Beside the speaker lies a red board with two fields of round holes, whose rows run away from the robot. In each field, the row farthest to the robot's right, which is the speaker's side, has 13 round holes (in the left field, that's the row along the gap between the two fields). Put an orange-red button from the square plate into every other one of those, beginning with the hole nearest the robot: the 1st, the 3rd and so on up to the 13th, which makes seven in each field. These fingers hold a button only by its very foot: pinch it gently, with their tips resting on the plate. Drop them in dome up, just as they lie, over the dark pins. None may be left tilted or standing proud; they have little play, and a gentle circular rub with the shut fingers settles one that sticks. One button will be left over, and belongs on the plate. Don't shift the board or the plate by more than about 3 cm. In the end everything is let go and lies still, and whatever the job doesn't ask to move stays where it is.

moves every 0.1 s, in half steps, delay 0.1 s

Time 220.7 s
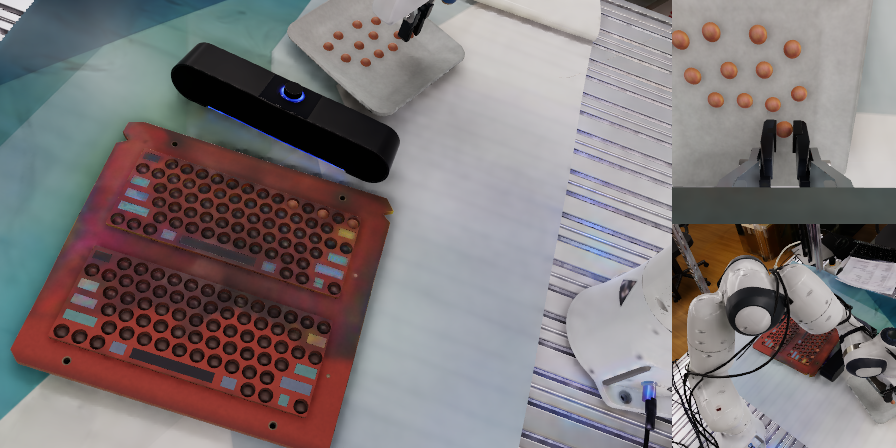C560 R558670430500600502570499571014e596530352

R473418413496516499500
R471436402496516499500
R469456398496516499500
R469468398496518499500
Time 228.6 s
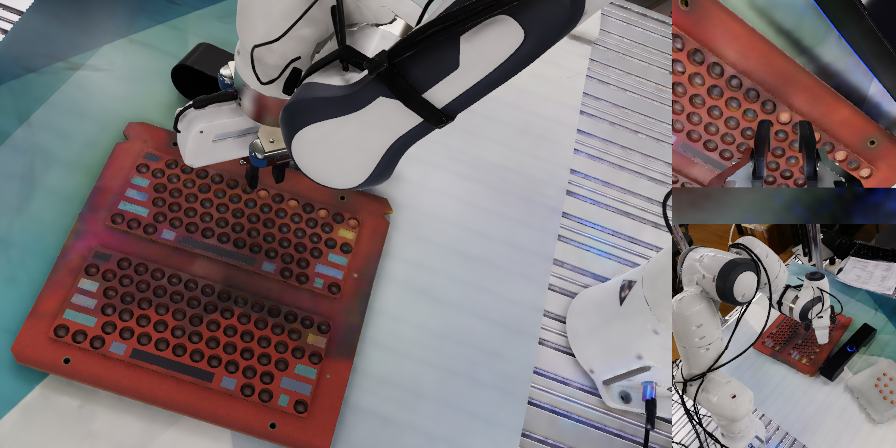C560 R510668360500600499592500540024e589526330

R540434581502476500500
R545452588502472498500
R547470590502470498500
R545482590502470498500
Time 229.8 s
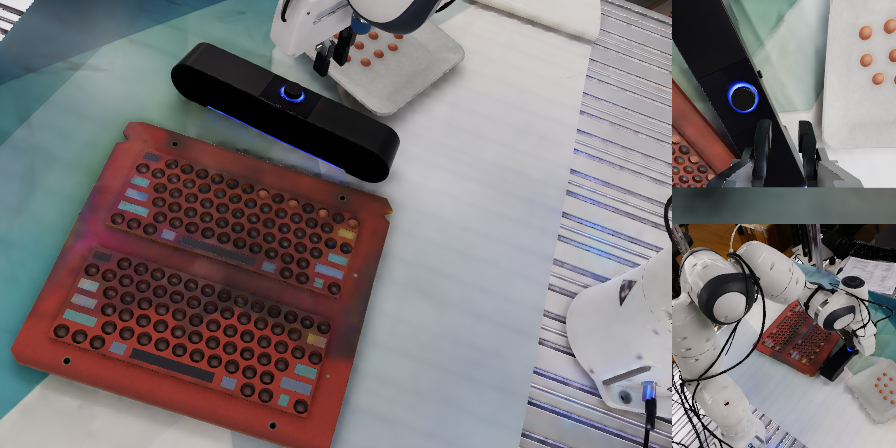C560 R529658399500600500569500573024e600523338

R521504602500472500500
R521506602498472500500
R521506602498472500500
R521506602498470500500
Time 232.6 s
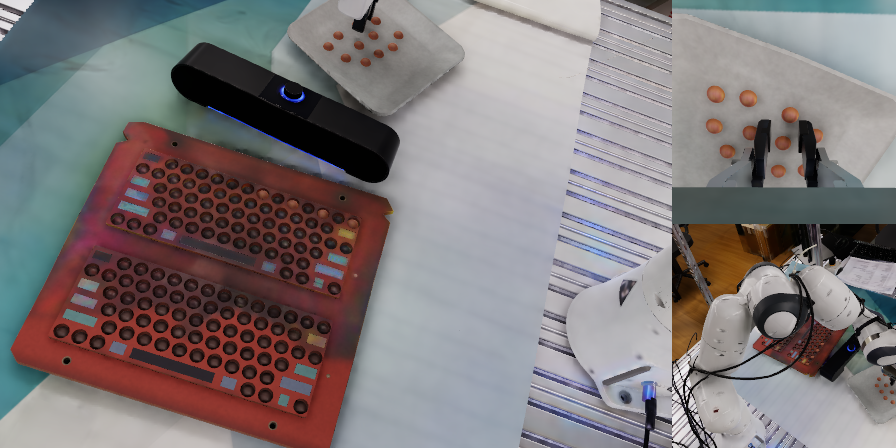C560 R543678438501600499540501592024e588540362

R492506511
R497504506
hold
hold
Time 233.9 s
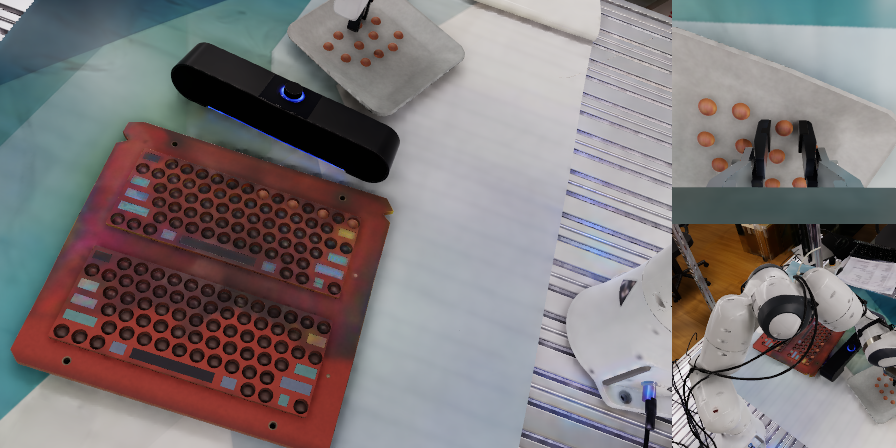C560 R542681440500600500539500592024e587542364

R503506496
R503504496
R503504496
R503504496
R503504496
R503504496
R503504496
R503504496
R503504496
R503504496
R502502498500500500487
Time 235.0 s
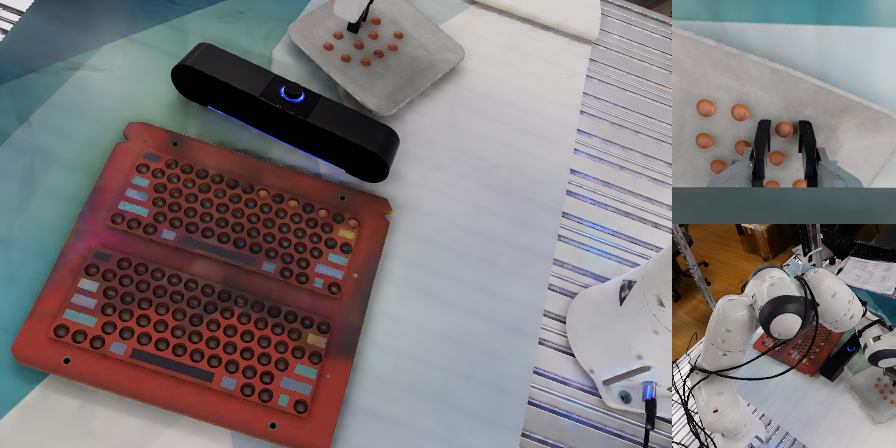C560 R542681440500600500539500592023e586542364

R500502498500500500487
R500502498500500500494
hold
hold
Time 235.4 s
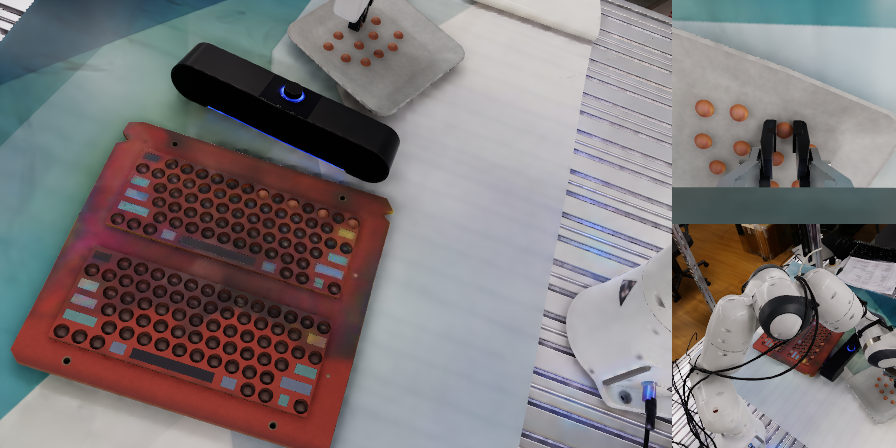C560 R542681440500600500539500592014e587542363

hold
R501502496500500500506
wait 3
R501494496
R501488496
R497458491500502500500
R496428489500504500500
R492402476500510498500
R490384462498516498500
R487386443497522495500
R485394429499526496500
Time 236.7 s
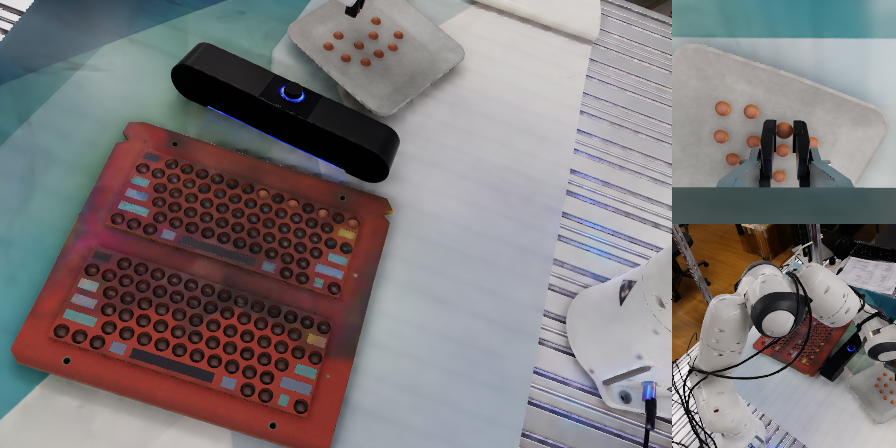C560 R538670438497600500544501590014e589537359

R483414416499528494500
R484432406499530494500
R483450402499530492500
R483462402499532492500
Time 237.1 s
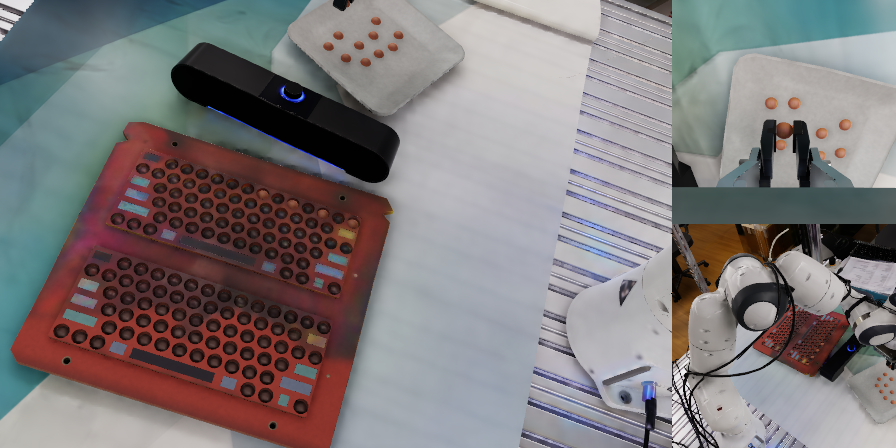C560 R531662427497600500555502583014e591531351

R480470404499532492500
R480474406499532494500
R480474408501532494500
R480474410503532494500
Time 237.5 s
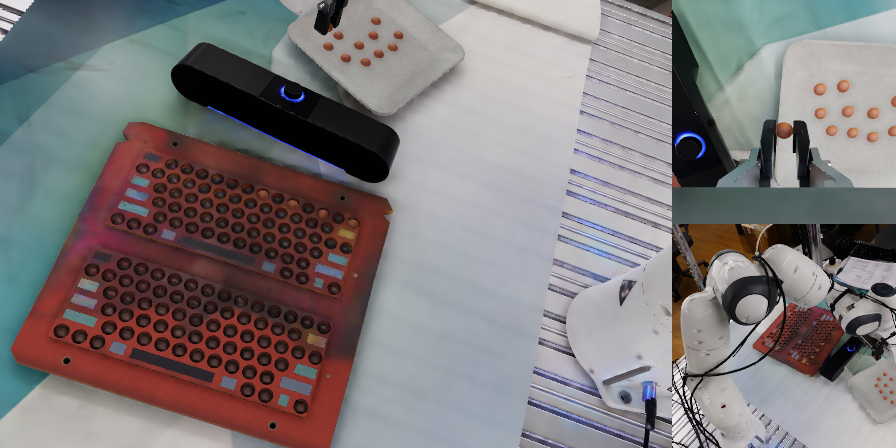C560 R525661412498600499567502574014e592529345

R477474411503532494500
R475474413503532496500
R473476415505532497500
R471476415505532497500
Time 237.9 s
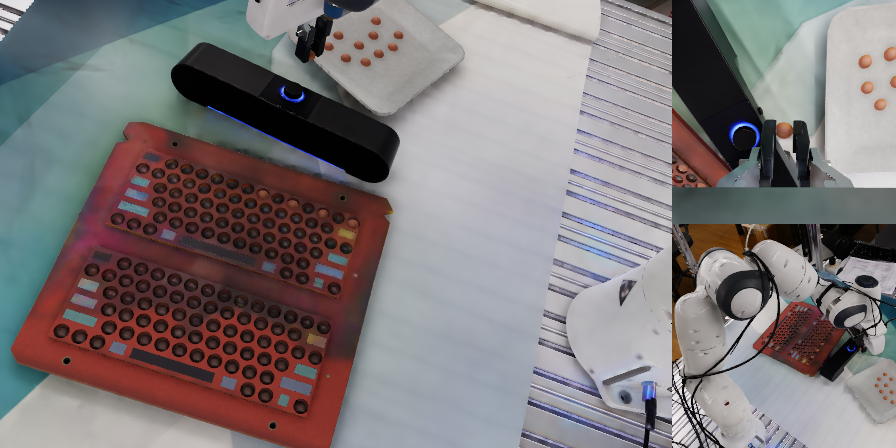C560 R520661399499600498577502564014e592527340

R469478414505532497500
R469478414504532499500
R469478414504532499500
R470478416504532499500
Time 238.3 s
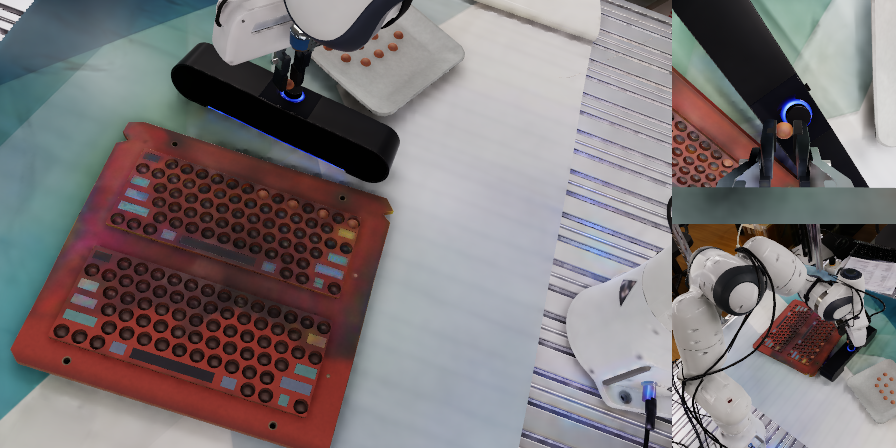C560 R513661385499600498586502552014e591526336

R470482416505530497500
R468486416507530497500
R470498420506526499500
R470508422506524499500
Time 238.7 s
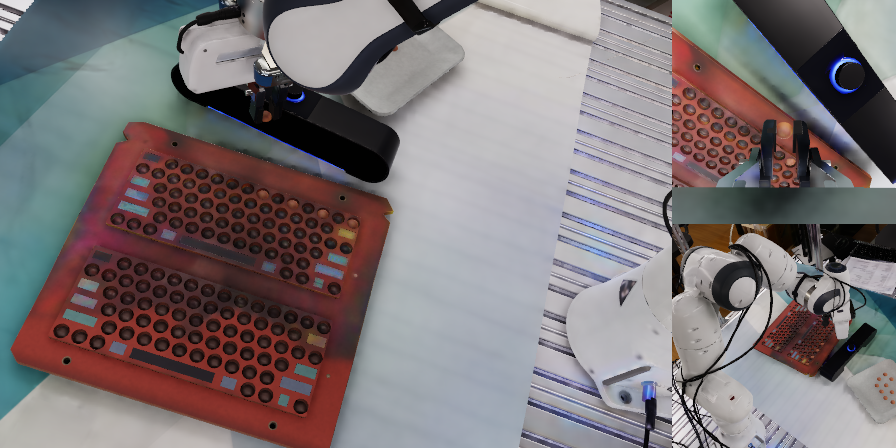C560 R507661372500600498592501540014e589526332

R474528435504518499500
R477542450505514497500
R483542469505510497500
R488542484505508497500
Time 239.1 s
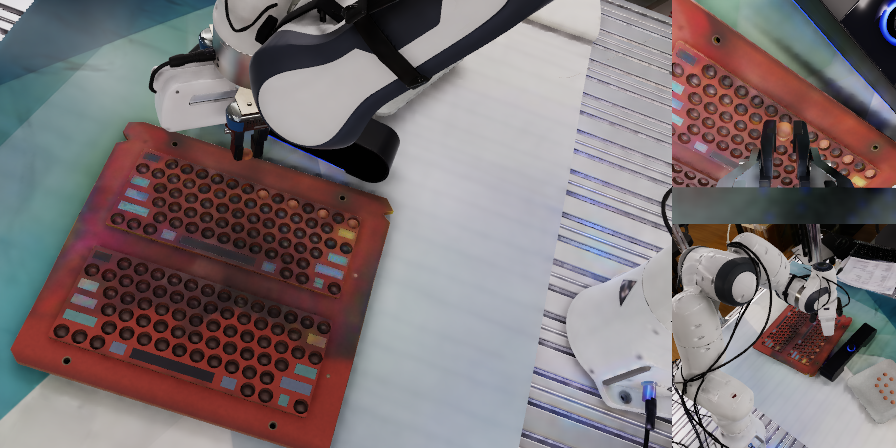C560 R503667361500600498594501534014e586528330

R489536492504506499500
R488530498504504499500
R488524498
R488518498
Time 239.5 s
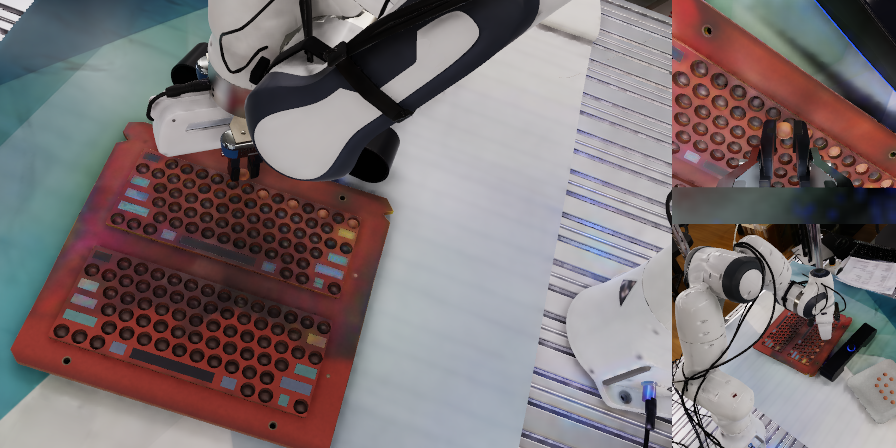C560 R503673360500600499594500534014e582531330

R486514498
R486506498
R486502498
R486500500
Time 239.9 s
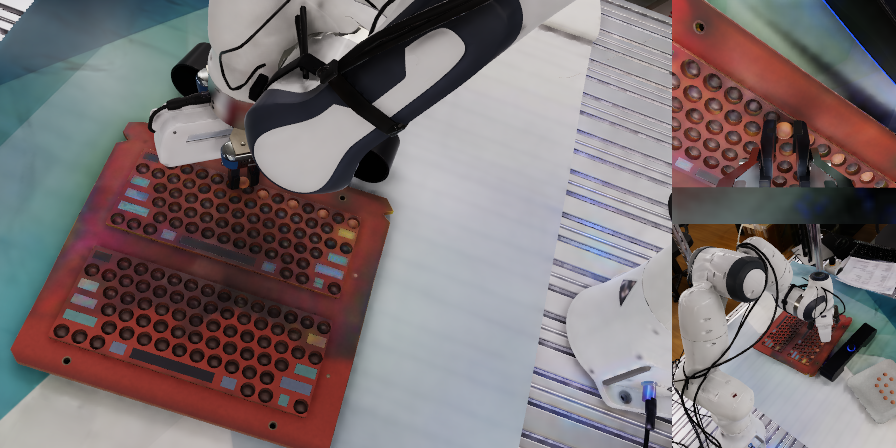C560 R504676360500600500594500534014e580532331

R482500501
R477502505500506500500
R475500504500506500500
R479498503
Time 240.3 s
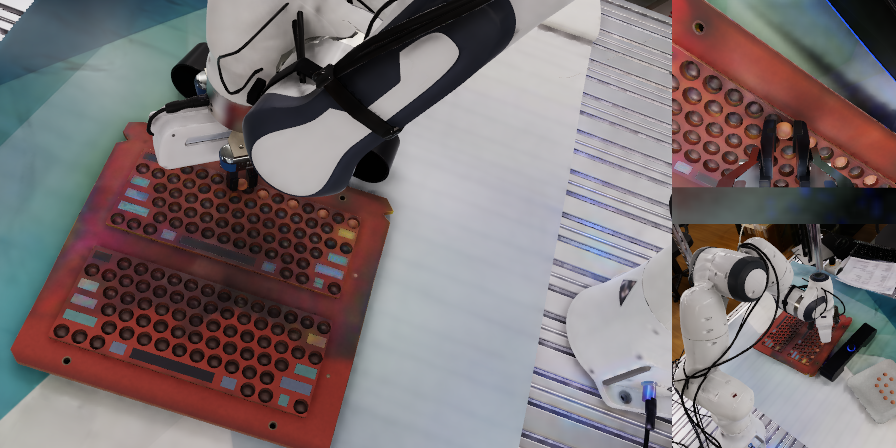C560 R503677360500600500594500534014e579533331

R481496503
R486494502
R486492502
R488492502
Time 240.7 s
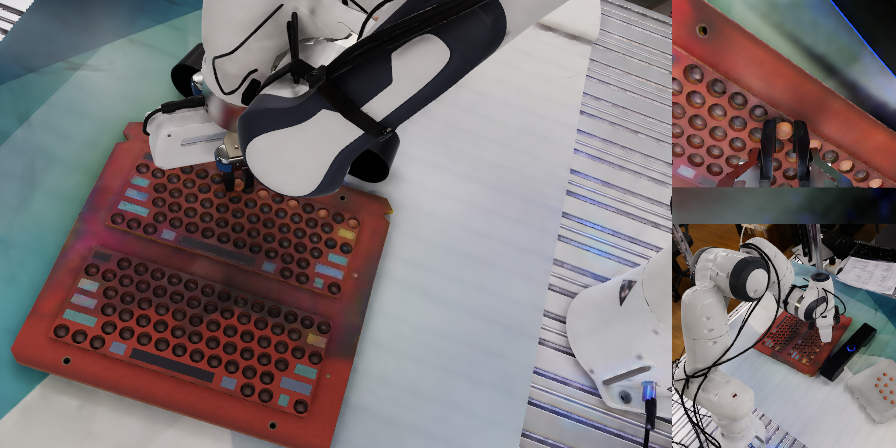C560 R502678360500600500594500534014e578533331

R490494502
R494496501
hold
R502498498
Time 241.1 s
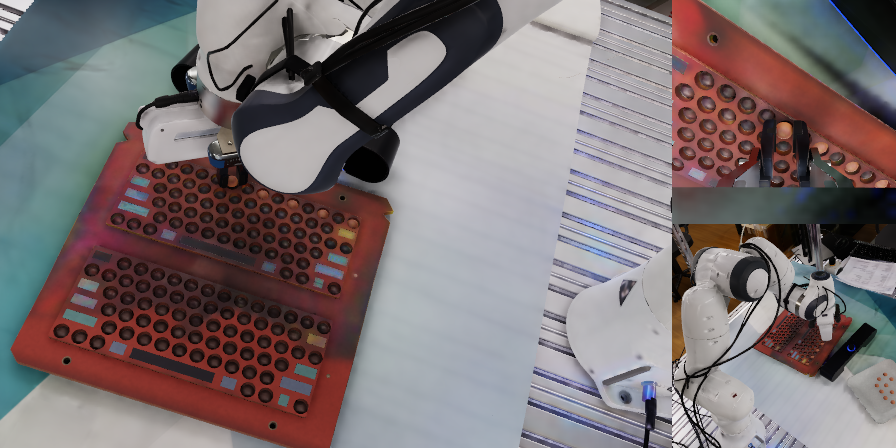C560 R500677361499600500595501532014e578534331

R505498497
R504498499
R504498499
hold
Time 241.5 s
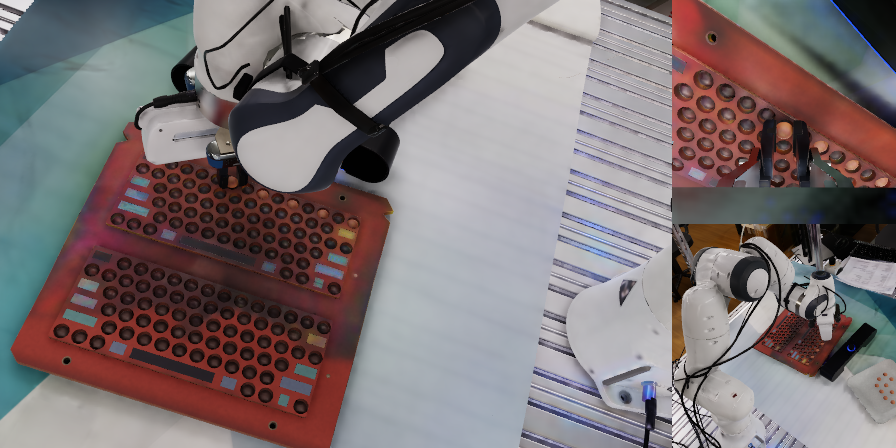C560 R500677360500600499595500532014e578534331

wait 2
R502502502
R502504502
R502508502
R502512502
R502512502
R502510502
R500506502
R500506502
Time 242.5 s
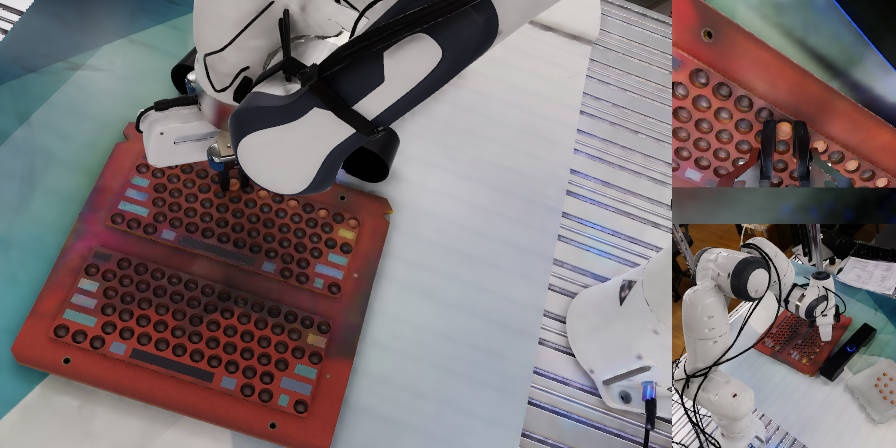C560 R501678360500600500595500532014e577534331

R500506502
R500506502
R499506504
R500506502
R500506502
R500506502
R500506502
R500498502
R499492504
R499492504
R499492504
R500492502
R498492502
R498492502
R498492500
R498492500
R500492500
R500494500
R502494500
R502496500
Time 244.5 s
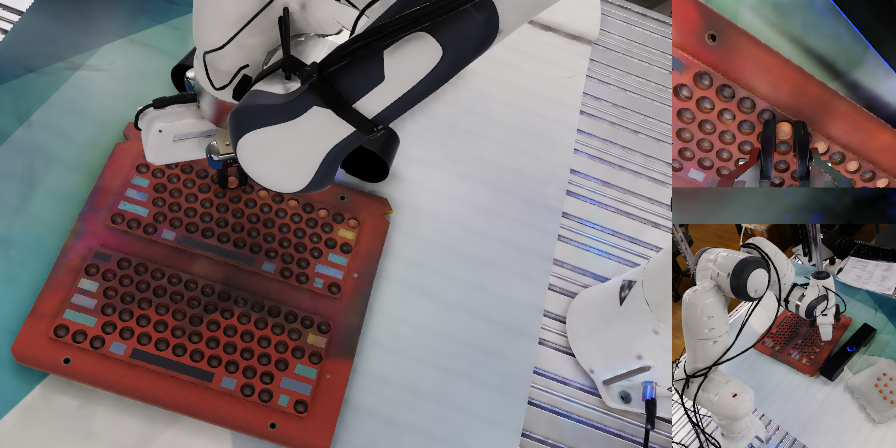C560 R500677360500600500595500532014e577534331

R504498499
R504500499
R506500499
R506500499
R506500499
R504500499
R504500499
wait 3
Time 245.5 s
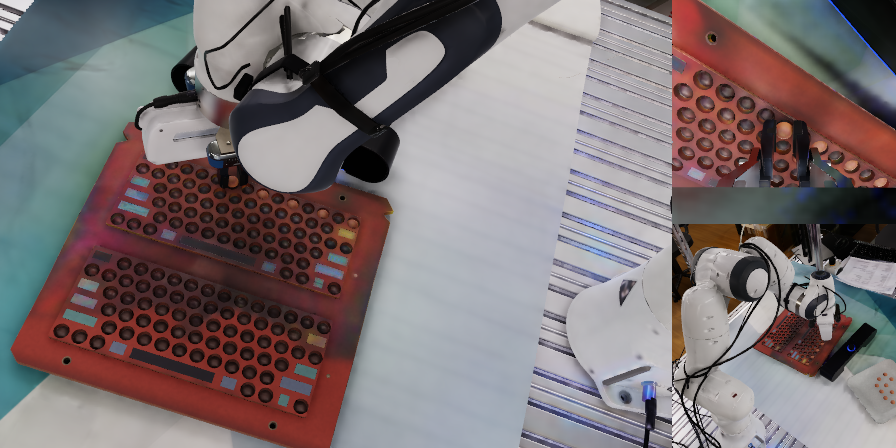C560 R500677360500600500595500532014e578534331

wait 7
R500500500500500498514
R500500500500500498509
R502478502
R501454504
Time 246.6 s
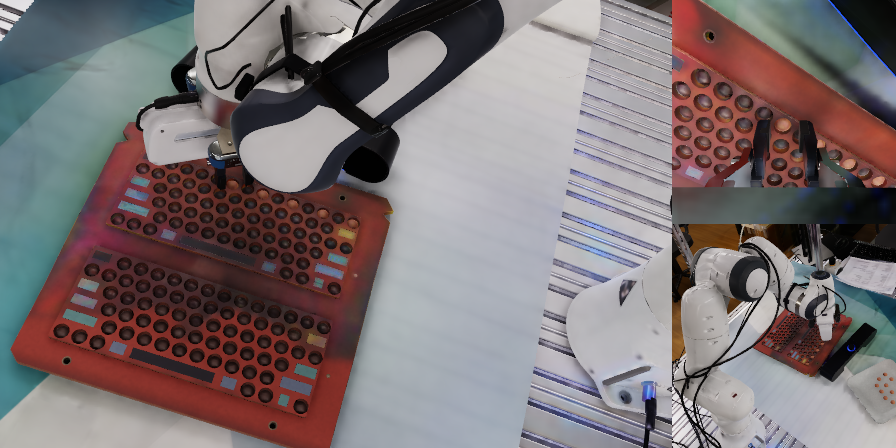C560 R501677360501600500595499532024e579533331

R505430517
R512414526500498502500
R524418542500494502500
R536428554500492502500
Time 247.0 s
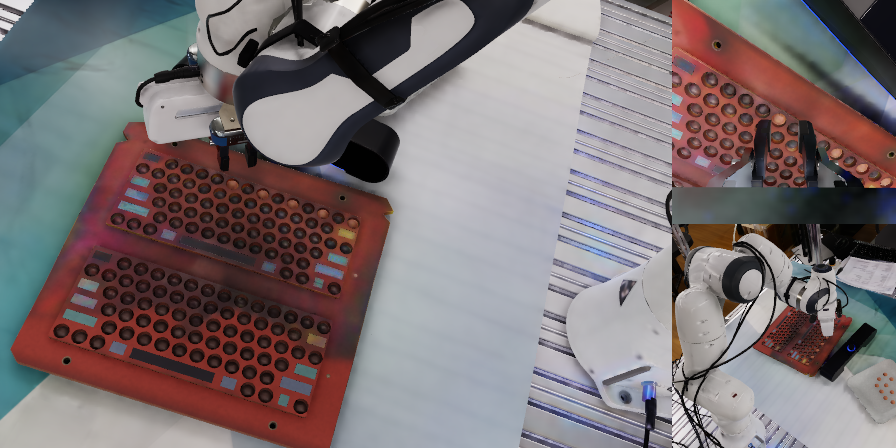C560 R502666364501600500595499532024e584529331

R548448566500488502500
R553464575500486500500
R557480578500486500500
R555488579498484500500
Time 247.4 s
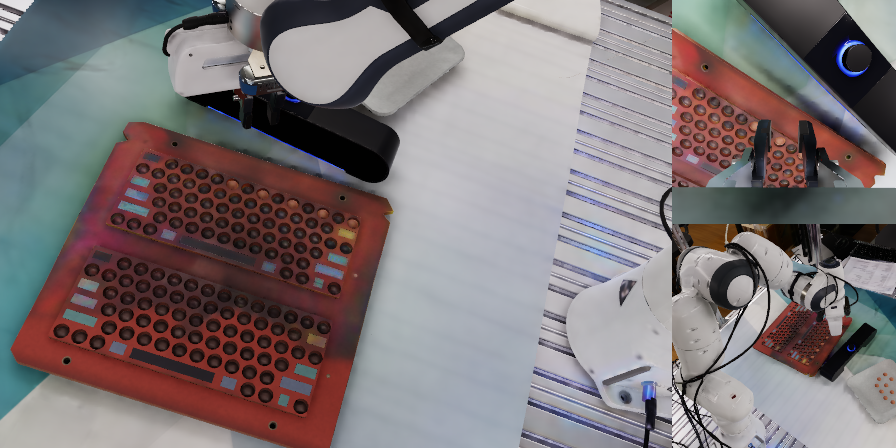C560 R509659375501600501594499535024e591525332

R553496579498484502500
R550498581498484502500
R549500578500484502500
R545500578500484502500
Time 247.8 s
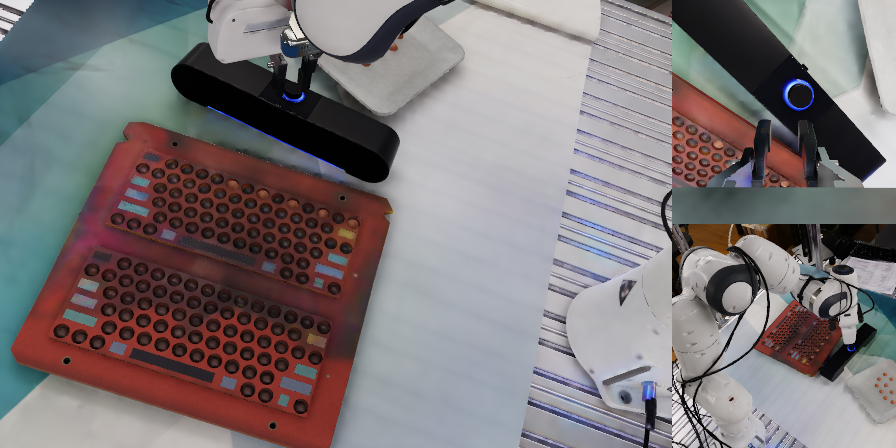C560 R518658388501600501591498541024e594525335

R545500578500486502500
R542500579497486504500
R544500582497484504500
R542500583497484504500
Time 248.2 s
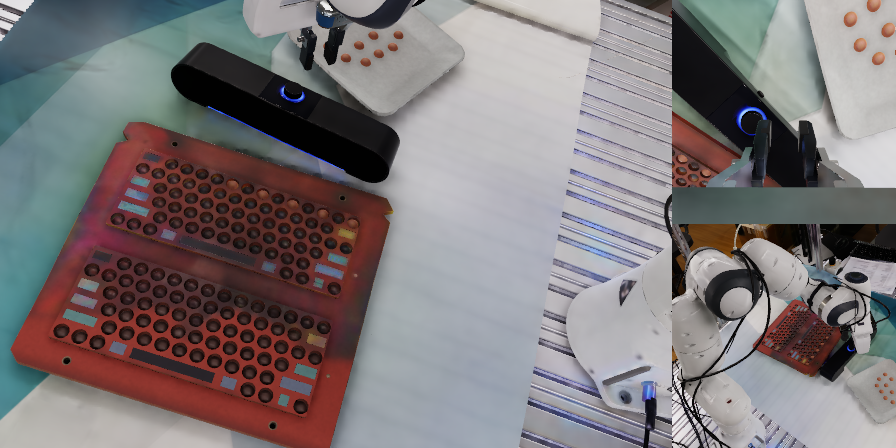C560 R526658400502600501589498546024e596525338

R537500585497486504500
R533500586497486504500
R531502588497486504500
R529506589497486504500
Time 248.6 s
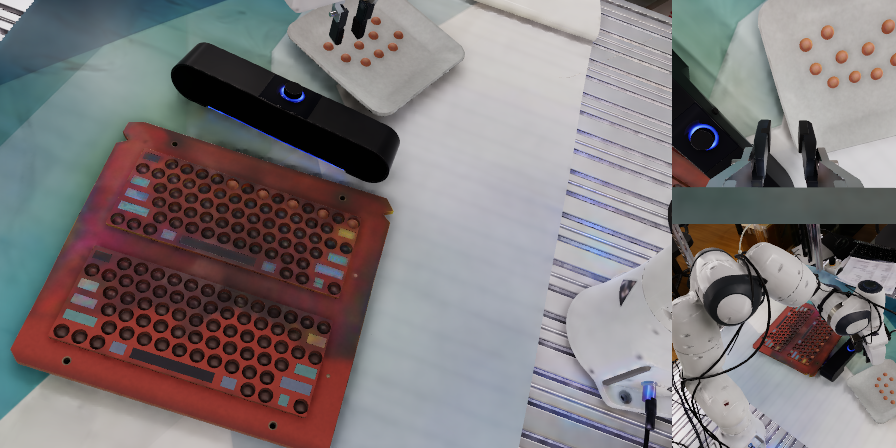C560 R535657411502600501586498551024e598525341

R528510591497486504500
R528514593497486504500
R528522595498486502500
R528528595498488502500
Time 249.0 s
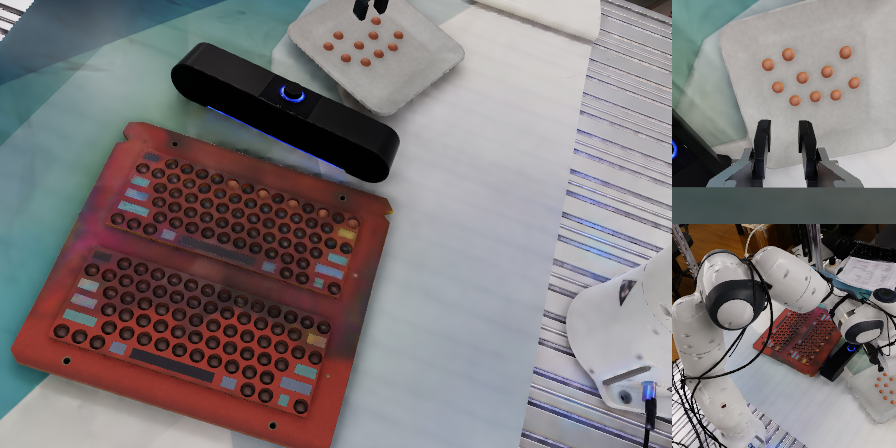C560 R543657423501600501583498556024e598526345

R526542593498488502500
R522554590498490502500
R516570579497492504500
R507580570499494504500
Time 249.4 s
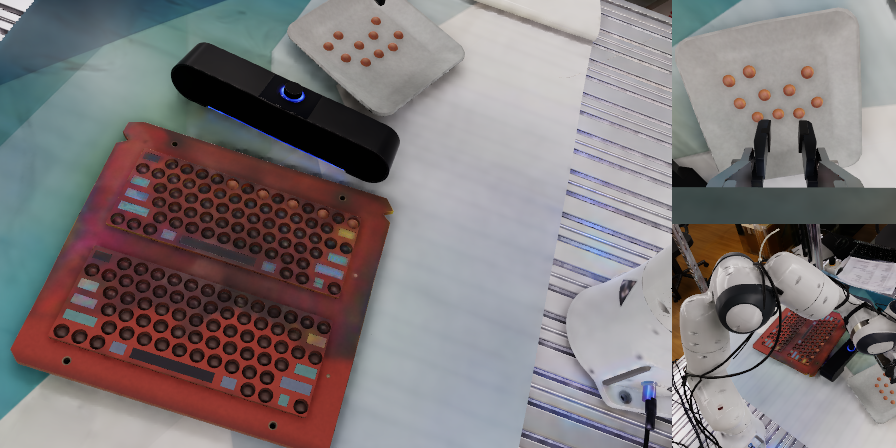C560 R550661434502600500581498559024e596529351

R495572556499494504500
R485570544501494504500
R478564535503496507500
R477558529503496507500
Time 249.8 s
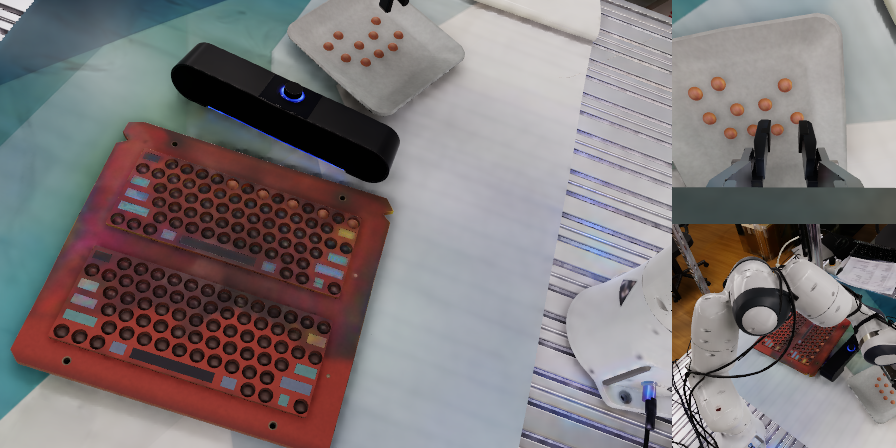C560 R553669439503600499580498560024e592534357

R480552527503496507500
R482546528503496507500
R482540528503498507500
R480532525503498507500
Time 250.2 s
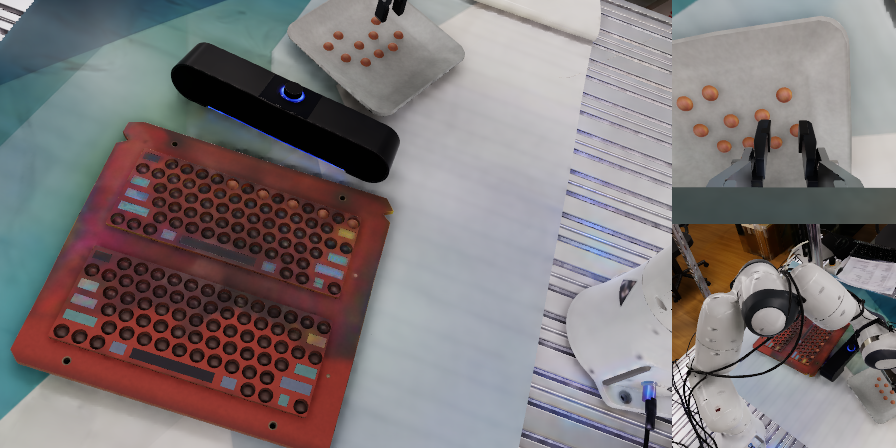C560 R553674439504600499580498560024e590537359

R480530523503498507500
R479528521503498509500
R478528525503498509500
R475528529503498509500
